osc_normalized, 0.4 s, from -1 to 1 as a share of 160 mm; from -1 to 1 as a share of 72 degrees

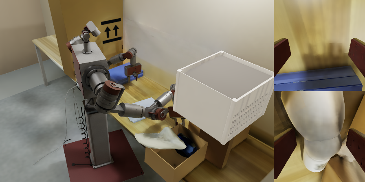R 570 -293 34, 0 -50 -87, 38 -80 46, 60. L 440 355 104, -1 3 -100, -99 -14 1, 69. Camera -259 -1452 1308, 31 76 -56, 93 -38 0

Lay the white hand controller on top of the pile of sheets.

[-0.002, -0.001, -0.003, 0.000, -0.001, 0.002, 1.00, 0.000, 0.000, 0.000, 0.000, 0.000, 0.000, -0.66]
